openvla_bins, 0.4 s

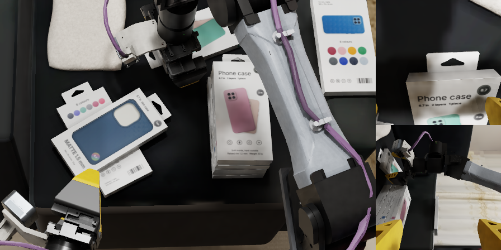R -129 83 1046, 28 -87 40, 8 -39 -92, 67. L -29 -126 1345, -9 34 94, -39 -88 28, 92. Camera 1229, 10 -38 -92

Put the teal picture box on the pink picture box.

128 128 128 128 128 128 184 128 129 131 128 128 128 255
